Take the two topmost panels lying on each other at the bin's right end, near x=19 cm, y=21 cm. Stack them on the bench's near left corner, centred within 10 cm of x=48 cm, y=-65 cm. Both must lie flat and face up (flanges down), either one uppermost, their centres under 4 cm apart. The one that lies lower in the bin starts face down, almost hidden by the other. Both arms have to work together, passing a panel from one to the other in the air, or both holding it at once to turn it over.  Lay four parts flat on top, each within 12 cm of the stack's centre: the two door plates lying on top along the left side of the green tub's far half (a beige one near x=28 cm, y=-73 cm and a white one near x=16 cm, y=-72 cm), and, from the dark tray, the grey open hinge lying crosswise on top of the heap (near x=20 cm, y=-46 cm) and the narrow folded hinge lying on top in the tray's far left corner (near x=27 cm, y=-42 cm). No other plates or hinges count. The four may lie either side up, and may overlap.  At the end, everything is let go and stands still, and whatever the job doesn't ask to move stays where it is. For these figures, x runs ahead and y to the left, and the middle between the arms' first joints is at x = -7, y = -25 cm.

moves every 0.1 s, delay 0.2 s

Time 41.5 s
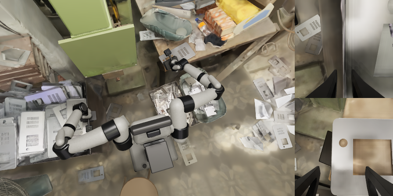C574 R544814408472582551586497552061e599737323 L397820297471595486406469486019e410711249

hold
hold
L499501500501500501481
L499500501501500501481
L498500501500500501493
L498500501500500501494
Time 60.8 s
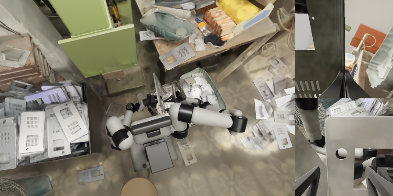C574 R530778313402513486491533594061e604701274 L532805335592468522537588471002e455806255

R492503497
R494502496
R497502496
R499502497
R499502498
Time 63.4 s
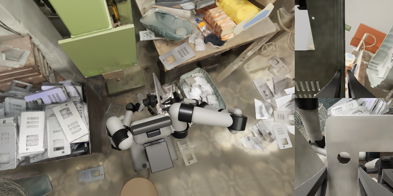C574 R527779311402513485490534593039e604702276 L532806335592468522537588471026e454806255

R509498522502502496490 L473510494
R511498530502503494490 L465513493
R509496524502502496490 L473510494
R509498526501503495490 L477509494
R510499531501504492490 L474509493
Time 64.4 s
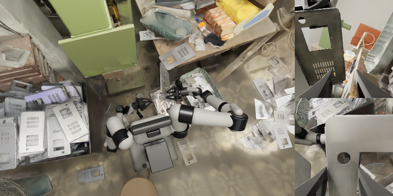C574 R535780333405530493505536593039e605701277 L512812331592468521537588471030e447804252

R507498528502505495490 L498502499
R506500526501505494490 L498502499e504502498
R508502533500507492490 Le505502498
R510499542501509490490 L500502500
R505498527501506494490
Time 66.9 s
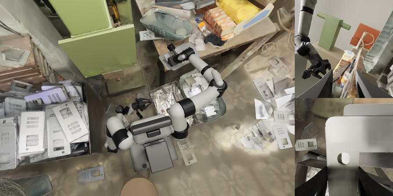C574 R545801404467591525583515553039e594724325 L512812330592468522537588471030e448804251

R494515521498507491490
R486516514498504493490
R491519514498505491490
R493519517498506491490
R491515511498504494490
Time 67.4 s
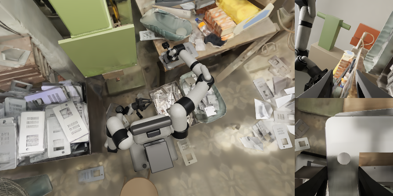C574 R542810411483596522590506543039e583732335 L512812330592468522537588471030e448804251

R494513509500503496490e476499509
R498511507500502497490e481495506
R500505508
R498500509
R497500508502501499490
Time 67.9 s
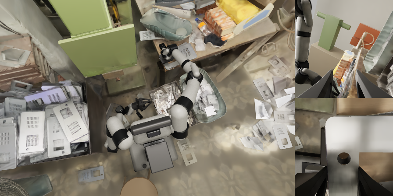C574 R540819414494598518592499538039e570736341 L512812330592468522537588471030e448804251

R500501507e488493503
R501502506e488491502
R501499506
R500498507
R501501506
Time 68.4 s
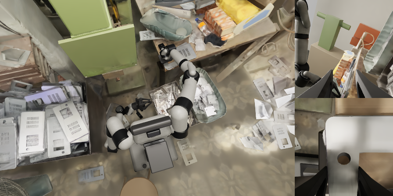C574 R538822416495598519593498537039e566735343 L512812330592468522537588471030e448804251

R503501505
R503500503e494495501
R502499503e495494500
R502497503
R502498503
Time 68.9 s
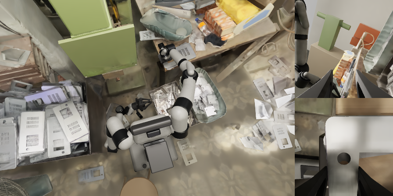C574 R538822417494598520593498537039e564735343 L512812330592468522537588471030e448804251

R502498503
R502499502
R502498502
R502498502
R501498502
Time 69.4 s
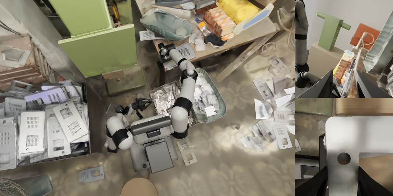C574 R538822417494598520593498537039e563734343 L512812330592468522537588471030e448804251

R501499501
hold
hold
R500499500500500500540
R500498500500500500540
R504490498500499500540
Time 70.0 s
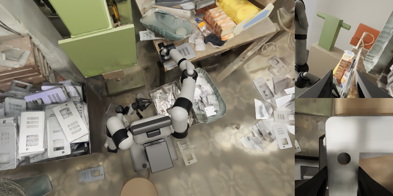C574 R538822417494598520593498537040e564733343 L512812330592468522537588471030e448804251

R508483494499499500526
R520480490499498501511e519478491
R530481488499497502505e526476487
R533483487500497503500
R534488486501497503500
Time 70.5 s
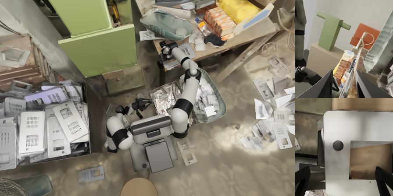C574 R544814414492598520591499541088e570727339 L512812330592468522537588471030e448804251

R534495483501496503500
R537499481500496503500
R526500487
R524501487501498502500
R523504483501496503500
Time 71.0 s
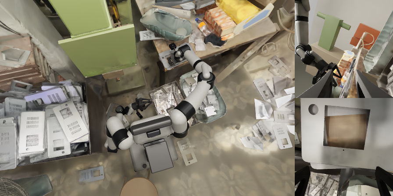C574 R559810409487597522589501546088e583719331 L512812330592468522537588471030e448804251

R533508477500497503500
R528505485
R523507484501499502500
R519510481502496503500
R529515474500497502500
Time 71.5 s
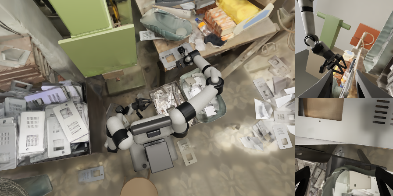C574 R572811402483595525587503549088e591716323 L512812330592468522537588471030e448804251

R526511482e516502485
R521513482500500501500e515504486
R519518478500498503500
R527522473500498502500
R524519477
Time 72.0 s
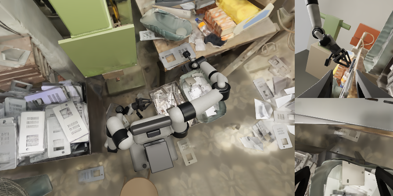C574 R581814396479593529584503554088e598715316 L512812330592468522537588471030e448804251

R518518479
R514520479500498502500
R521526472500498502500
R520522475
R514520481
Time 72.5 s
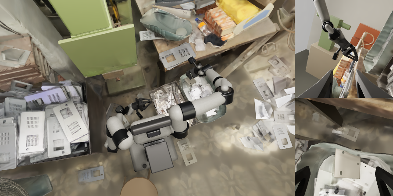C574 R593823386477592531583502556088e602716311 L512812330592468522537588471030e448804251

R509519486
R511521484
R511521483
R510516486
R508513488
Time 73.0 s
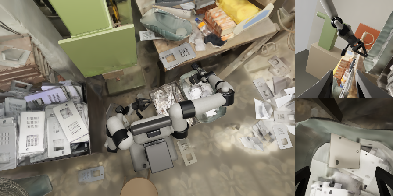C574 R598829381477592531583502556088e603718309 L512812330592468522537588471030e448804251

R506512488499500501500
R504510490
R503510492
R501510496
R499511497
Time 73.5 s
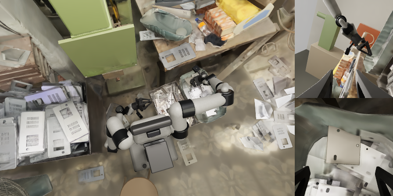C574 R600833379476592532583502556088e603720310 L512812330592468522537588471030e448804251

R496510497
R496509497
R498506498
R499505498
R499504498
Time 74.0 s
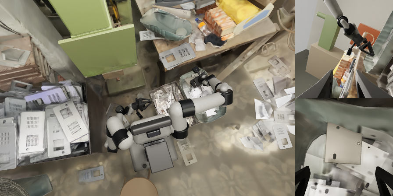C574 R600836378476592530583503556088e603721311 L512812330592468522537588471030e448804251

R499504498
R499504498
R499503498
R499502499
hold
hold
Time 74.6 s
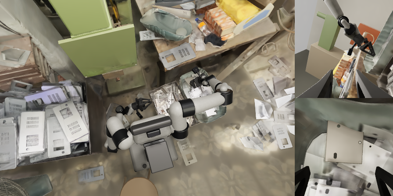C574 R600837377476592530583503556088e603723312 L512812330592468522537588471030e448804251

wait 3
R497511505499502499500
R494520508499504499500
R490523507498504500500
R494517501498502500500
R499512502
R500511503
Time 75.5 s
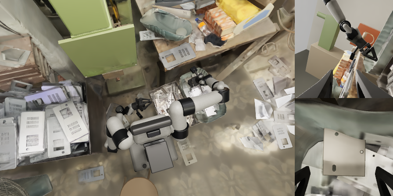C574 R598843381478593530585503552088e601727315 L512812330592468522537588471030e448804251

R499511503500501499500
R497509502
R497507502
R499506503
R499507502
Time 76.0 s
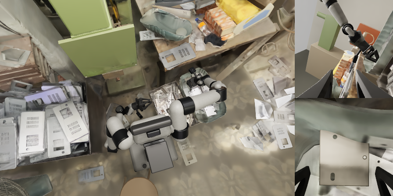C574 R597848382479593530586503551088e600731318 L512812330592468522537588471030e448804251

R499507502
R499504501
R500502501
hold
hold
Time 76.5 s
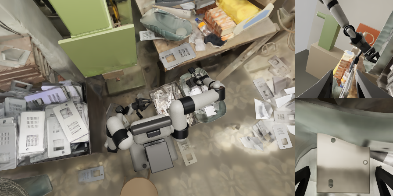C574 R597850383479593530586503551088e599733319 L512812330592468522537588471030e448804251

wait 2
R500501499499500500495
R500501500499500500495
R499501499500500500493
R498501499500500501493
R499501498499500500493
R499501499499500500493
R499500499499500501493
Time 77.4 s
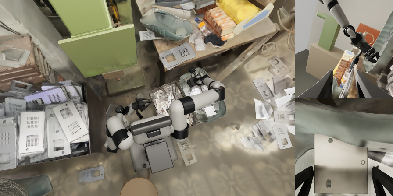C574 R597851383480593531586502551077e599733319 L512812330592468522537588471030e448804251

R499500499500500501493
R498500499500500501493
R500500499500500500495
R500500499500500500495
R501490498500500500506
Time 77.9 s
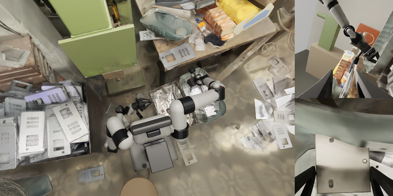C574 R597851383480593530586502551072e599733319 L512812330592468522537588471030e448804251

R502480497
R505463496
R513449498
R512463501
R509484504
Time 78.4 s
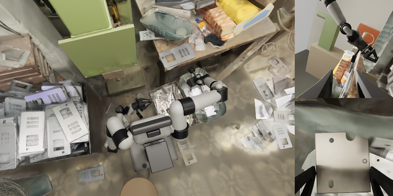C574 R595843380478593528586505552072e601728316 L512812330592468522537588471030e448804251

R503499499
R503500499
R503500499
R503500499
R502500499
hold
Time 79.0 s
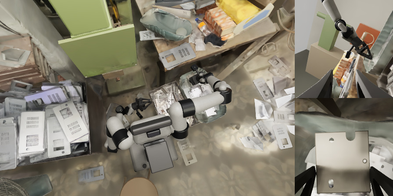C574 R598836381479593531586503551072e602722312 L512812330592468522537588471030e448804251

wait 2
R505484494
R509468488
R509451501502503501500
R507444517503505502500
R495451533504505503500
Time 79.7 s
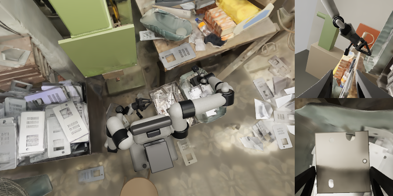C574 R599830377479594529586504550072e603718309 L512812330592468522537588471030e448804251

R488458547505505502500
R485473547505504502500
R486484542504503501500e497511518
R489490537503504500500e497513518
R489499533502504499500
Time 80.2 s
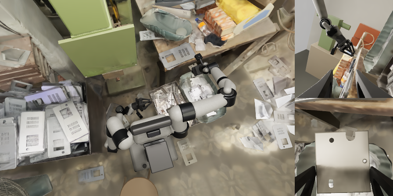C574 R597809396479591536591504542072e602714310 L512812330592468522537588471030e448804251

R488508530501504499500
R486505535503504500500
R483505536503503500500
R485509530503503500500
R487513522502503500500
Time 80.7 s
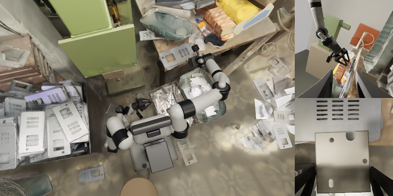C574 R592810410482590541593502536072e598720319 L512812330592468522537588471030e448804251

R491511518
R495504515
R495504511e498512506
R496506509501501500500e499512505
R497510505
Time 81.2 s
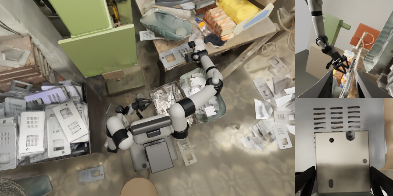C574 R588814420484589543594501533072e593727326 L512812330592468522537588471030e448804251

R496510504
R498507506
R499502507
R498502507
R498504506
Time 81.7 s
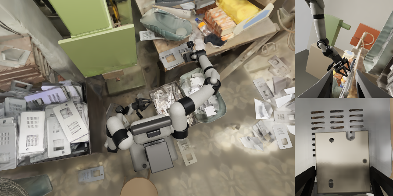C574 R586818422484589543594501533072e592731329 L512812330592468522537588471030e448804251

R499503505
R498500503
R499498503
R500498503
R500498503
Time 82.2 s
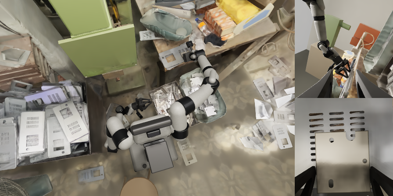C574 R586819423485589543595501533072e591732330 L512812330592468522537588471030e448804251

R500497503
R500498502
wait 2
R500499501501500500517
R500498500501500500517
R503491493500500499512
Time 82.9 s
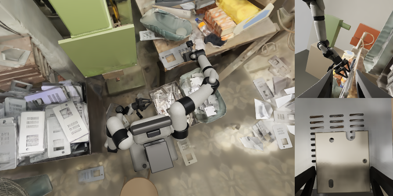C574 R585819424484589544595501533077e591731329 L512812330592468522537588471030e448804251

R507485487499500499500
R514484476496501499500
R518486469494501498500
R519488466493500498500
R518494465492500498500
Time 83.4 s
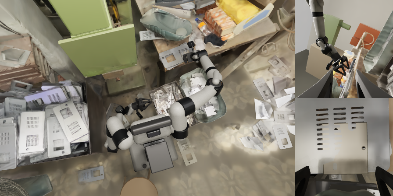C574 R588814416483590540594503533088e595727325 L512812330592468522537588471030e448804251

R515498463491500498500
R514502462491499498500
R508502474494499500500e509496488
R510503474494500499500e509497489
R512508467491500498500
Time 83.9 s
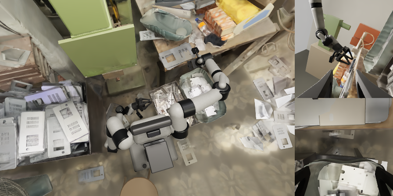C574 R595813400485595529594504534088e600720317 L512812330592468522537588471030e448804251

R516513458489500497500
R512510471492500498500
R510509473493500498500
R510512468492500498500
R513515459490500498500
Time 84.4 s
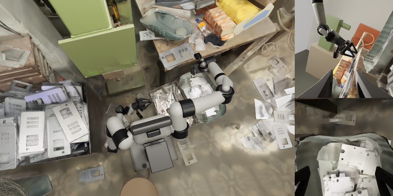C574 R599815389488597519594505533088e603718313 L512812330592468522537588471030e448804251

R511510471493500498500
R509511473494500498500
R509515468493500498500
R513520460491501497500
R510513471493501498500
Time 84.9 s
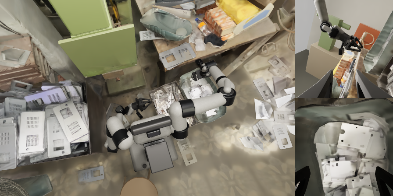C574 R604821375490599507594507533088e604717310 L512812330592468522537588471030e448804251

R506512478495500498500
R505514479496499498500
R506517476495500498500
R507514480496500498500
R505510486e505504496
